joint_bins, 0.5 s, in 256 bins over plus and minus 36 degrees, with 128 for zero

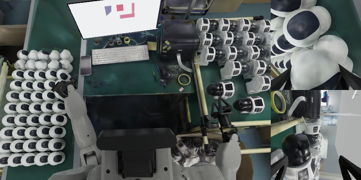R joints 43 -15 -35 117 58 29 2, 352 -492 170, 98 12 -14, 14 0 99, 89. L joints 0 -2 17 -109 -118 34 88, 466 452 89, 16 53 -84, -52 -68 -52, 72. Camera 140 6 1165, 29 -2 -96, -4 -100 1

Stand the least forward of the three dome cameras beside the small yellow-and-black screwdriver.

119 122 138 110 60 158 149 213 135 123 98 132 125 116 126 88
